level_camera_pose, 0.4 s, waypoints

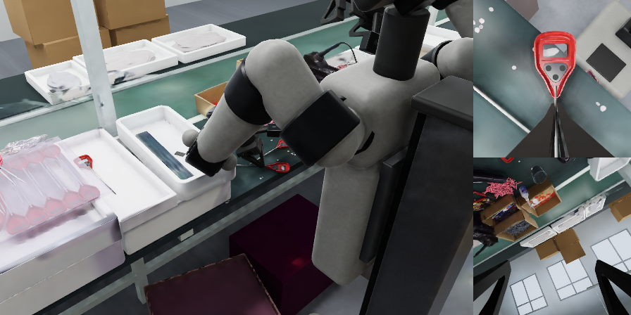R 242 292 960, -52 63 57, -85 -41 -32, 89. L 72 712 984, 47 88 -5, -11 0 -99, 2. Camera 726, 0 57 82, 100 0 0
R560573490448563557415459468089 L518678496547588495489500401002

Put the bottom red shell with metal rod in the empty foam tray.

L518674496546588495490500400000
